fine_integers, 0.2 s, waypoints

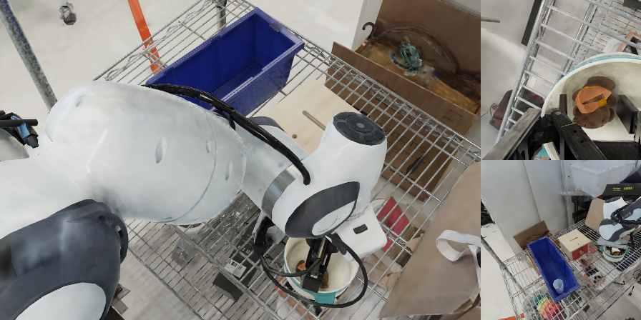R 620 -100 20, -21 -10 -97, 87 44 -23, 52. Camera 315 -229 903, 37 37 -86, 71 -71 0
61976,-10021,1990,-15741,-25592,2972,5187

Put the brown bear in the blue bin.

62483,-10097,1579,-15665,-25688,2934,5179
